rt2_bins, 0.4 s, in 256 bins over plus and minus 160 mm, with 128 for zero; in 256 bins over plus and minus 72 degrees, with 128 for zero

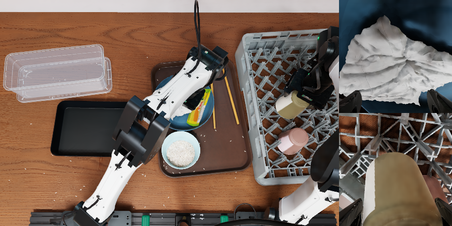R 342 -331 151, -2 0 -100, -56 -83 1, 64. L 378 17 75, 8 34 -94, -48 -81 -33, 61. Camera 26 39 914, 34 0 -94, 0 -100 0

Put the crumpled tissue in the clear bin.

0 128 128 119 128 128 128 191 128 130 120 128 128 128 88
